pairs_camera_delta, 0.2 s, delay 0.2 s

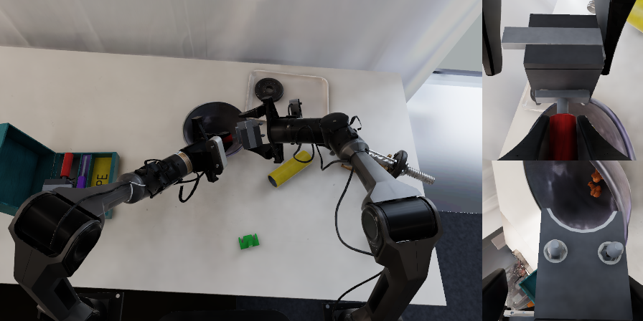R 19 -74 816, -83 -4 56, 22 89 39, 80. L -39 -53 827, 66 -41 64, 20 91 37, 20. Camera 867, 5 -42 -91

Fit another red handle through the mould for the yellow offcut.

R: position x=+45 y=+11 z=-38 rotation rx=+4.0 ry=+2.4 rz=-3.8 grip=-7 | L: position x=+0 y=-4 z=-5 rotation rx=+0.9 ry=+0.6 rz=-0.7 grip=-20
